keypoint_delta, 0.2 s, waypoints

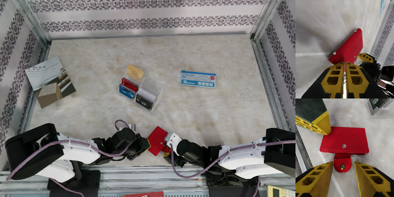R 60 929 275, -58 70 41, 57 0 82, 46. L -32 913 287, 69 67 27, 61 -74 27, 0. Camera 942, -3 87 49, 100 4 0

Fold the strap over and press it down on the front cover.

R491493503506496513484497485 L499502501496504500495503500
